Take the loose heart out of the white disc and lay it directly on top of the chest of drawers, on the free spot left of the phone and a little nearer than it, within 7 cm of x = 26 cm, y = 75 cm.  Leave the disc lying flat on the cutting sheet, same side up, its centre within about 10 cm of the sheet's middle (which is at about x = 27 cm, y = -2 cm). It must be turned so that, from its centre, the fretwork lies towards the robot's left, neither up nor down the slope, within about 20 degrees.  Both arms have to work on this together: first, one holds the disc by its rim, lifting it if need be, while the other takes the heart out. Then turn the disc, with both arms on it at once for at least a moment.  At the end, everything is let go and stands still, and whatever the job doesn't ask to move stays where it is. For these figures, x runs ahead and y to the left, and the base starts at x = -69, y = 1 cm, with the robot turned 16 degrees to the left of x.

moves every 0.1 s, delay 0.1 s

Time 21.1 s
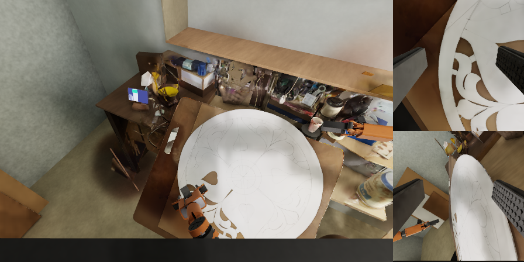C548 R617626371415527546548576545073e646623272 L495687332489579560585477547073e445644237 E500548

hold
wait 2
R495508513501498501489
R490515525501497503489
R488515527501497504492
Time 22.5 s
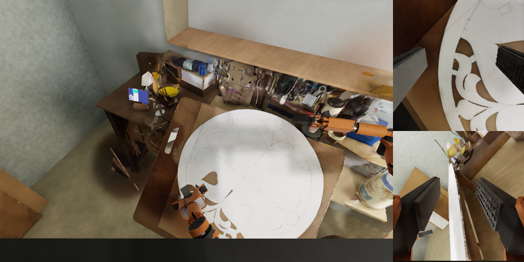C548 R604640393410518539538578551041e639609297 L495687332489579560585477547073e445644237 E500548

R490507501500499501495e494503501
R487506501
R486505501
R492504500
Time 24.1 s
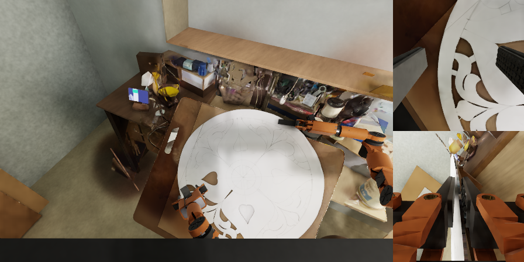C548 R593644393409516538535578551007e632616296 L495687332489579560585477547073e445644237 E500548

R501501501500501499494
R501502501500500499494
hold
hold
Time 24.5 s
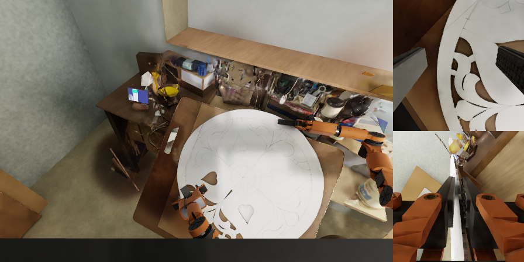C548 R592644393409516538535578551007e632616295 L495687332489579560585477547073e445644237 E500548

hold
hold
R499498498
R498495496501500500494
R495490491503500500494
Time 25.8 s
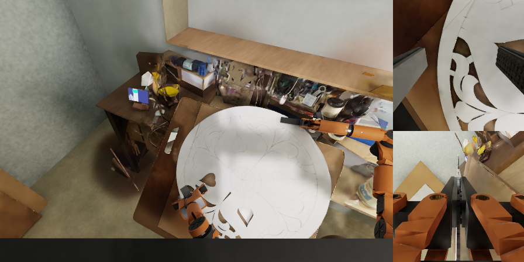C548 R584625377409516539539568562002e628631278 L494687332489579560585477547073e445644237 E500548

R488469476506498498499
R488464480507499498499
R490461483507500498499
R491458485507501498499
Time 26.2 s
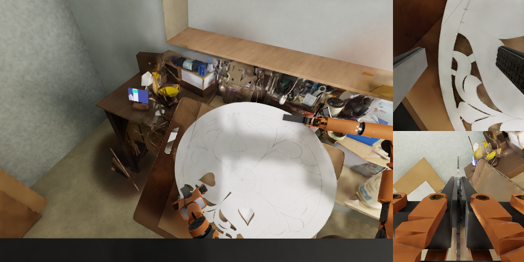C548 R579611368409516539540559570002e628633274 L494687332489579560585477547073e445644237 E500548

R491455487507501498499
R491456488506501498499
R491456487506502498499
R492455487507502498499
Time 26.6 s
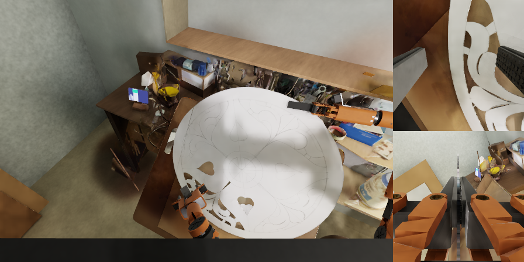C548 R575592364411514543544549575002e628632276 L494687332489579560585477547073e445644237 E500548

R494455487508501498499
R497454487509501498499
R499454487510501498499
R501455487511501499499
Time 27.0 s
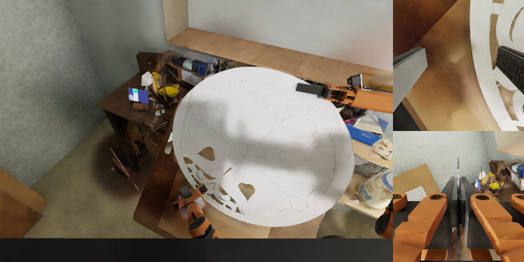C548 R573572359412511547547536580002e630628282 L494687332489579560585477547073e445644237 E500548

R502455486511500499499
R502458487510500499499
R502460488510501499499
R502469490508501499499
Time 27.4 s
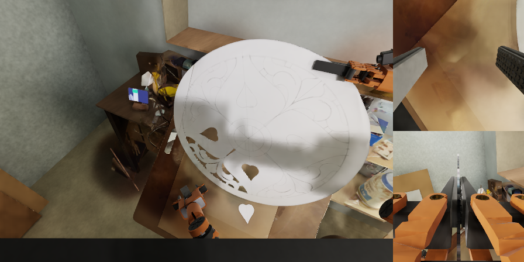C548 R573553354413504549549522585002e632621289 L494687332489579560585477547073e445644237 E500548

R501476492506500499499
R501484494503500500499
R500492496502500500499
R500497498
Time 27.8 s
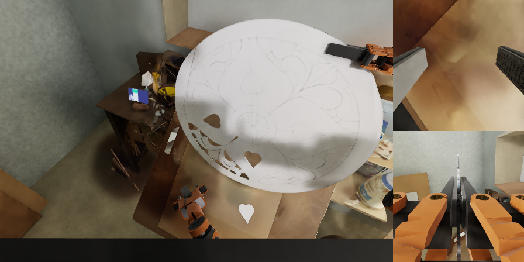C548 R574544351413501550550514586002e634617293 L494687332489579560585477547073e445644237 E500548

hold
hold
R499502498
R499501498
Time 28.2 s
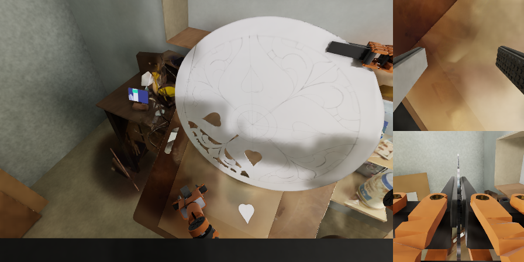C548 R574543351414501550550513586002e634616293 L494687332489579560585477547073e445644237 E500548

hold
hold
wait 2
R496501503500499500499 B500498494
R491501506500498500499 B500498488
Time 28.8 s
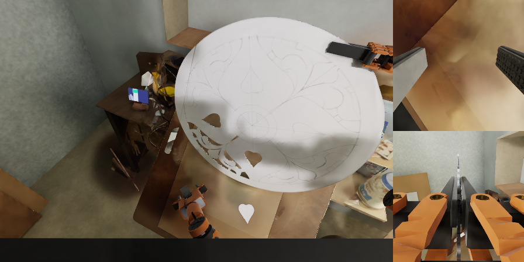C548 R574543351413501550550513586002e634616293 L494687332489579560585477547073e445644237 E500548

R489500507500497500499 B500498484
R489500507499497500499 B500498481
R489500507500498500499 B500498480
R489500506500497500499 B500499480
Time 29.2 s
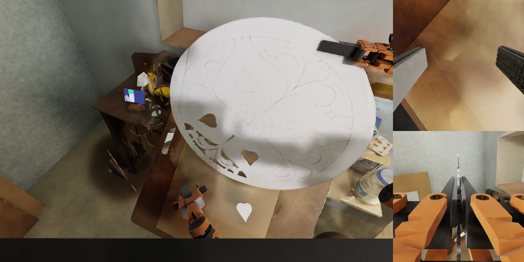C548 R570543354412502547547513587002e632615296 L494687332489579560585477547073e445644237 E500548

R489500506 B500499480
R489500506500497500499 B500499480
R489500506501497500499 B500499480
R488500506500497500499 B500499480
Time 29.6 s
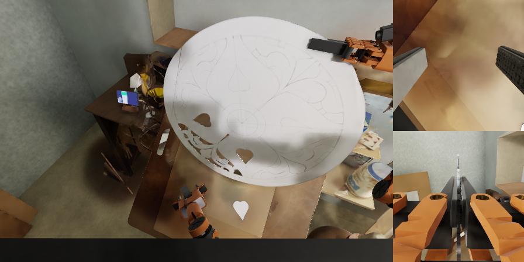C548 R565543357410502543543513589002e628615299 L494687332489579560585477547073e445644237 E500548

R488500506 B500499480
R488500506500498500499 B500499480
R489500506501497500499 B500499479
R489500505500497500499 B500499479
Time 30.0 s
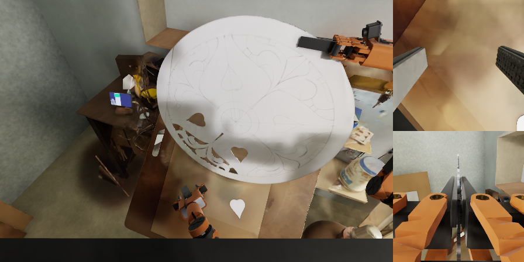C548 R560544359408502540540513591002e625614301 L494687332489579560585477547073e445644237 E500548

R488500505500497500499 B499499479
R488500505500497500499 B499499480
R488500505 B499499480
R488500505500498500499 B499499480
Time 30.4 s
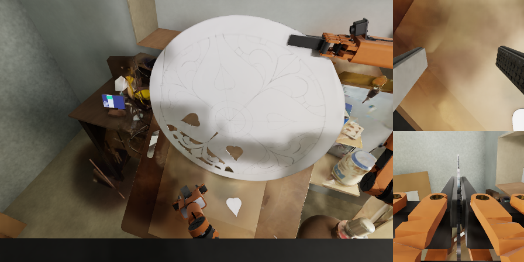C548 R555544361407502536536513592002e622613304 L494687332489579560585477547073e445644237 E500548

R488500505500497500499 B499499480
R488499505500497500499 B499499479
R488500505500497500499 B499499480
R488500505500497500499 B499499480
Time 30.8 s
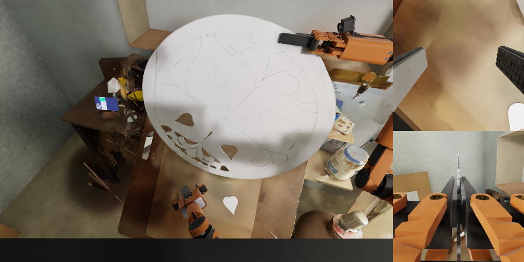C548 R550543364405502532532513594002e619612306 L494687332489579560585477547073e445644237 E500548

R488500504500497500499 B499499480
R488500504 B499499480
R488500504500498500499 B499499479
R488500504500497500499 B499499479
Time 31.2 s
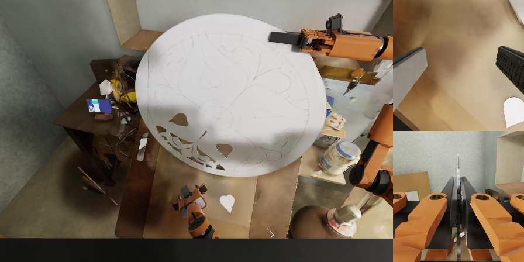C548 R545544366404502529529513595002e615610308 L494687332489579560585477547073e445644237 E500548

R488500504500497500499 B499499480
R488500503500497500499 B499499480
R488500503500497500499 B498499480
R488500504500497500499 B498499480
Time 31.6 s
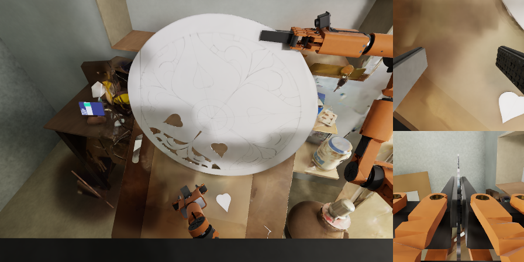C548 R540544367403502525525514596002e612609310 L494687332489579560585477547073e445644237 E500548

R488500504 B498499480
R488499503500498500499 B499499479
R488500503501497500499 B499499480
R487500503501497500499 B499499479
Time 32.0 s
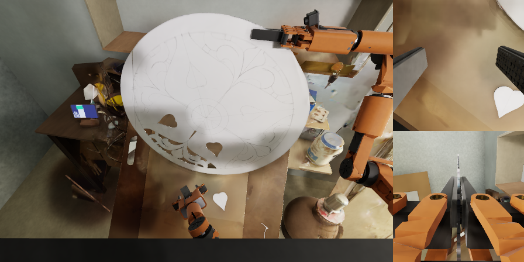C548 R535544369402502521521513597002e609607312 L494687332489579560585477547073e445644237 E500548

R487500502500497500499 B499499480
R488500502500497500499 B499499480
R487500503500497500499 B498499480
R487500503 B498499479
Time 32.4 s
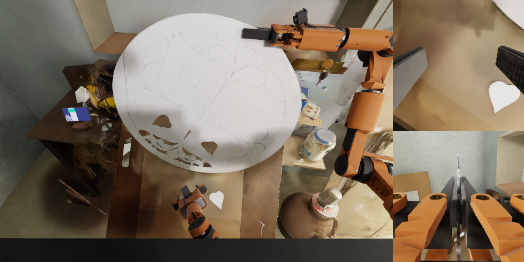C548 R530544370401502517517513598002e605606314 L494687332489579560585477547073e445644237 E500548

R488500502500498500499 B498499479
R488500502500497500499 B499499479
R487499502500497500499 B499499480
R487499501500497500499 B499499480
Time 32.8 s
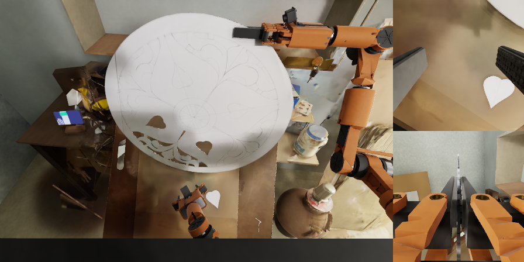C548 R525544372401502513513513598002e602604316 L494687332489579560585477547073e445644237 E500548

R488500501500497500499 B499499480
R488500502500497500499 B499499480
R487500502501497500499 B499499480
R487500501500497500499 B498499480
